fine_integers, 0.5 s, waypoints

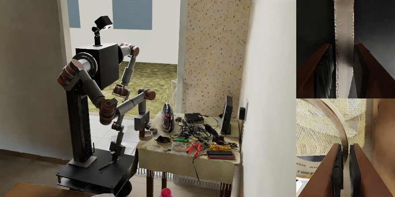R 391 -275 81, -1 -1 -100, -2 -100 1, 7. L -9 92 -415, -15 -31 -94, -92 40 2, 19. Camera 933 -1683 876, -32 88 -34, 94 34 0
39067,-27451,8094,31334,-367,-109,652,-917,9206,-41497,15551,-23656,2522,1899

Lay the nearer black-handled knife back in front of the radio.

39124,-27513,8075,31318,-166,-94,0,-743,9948,-41092,15827,-23486,2580,1634
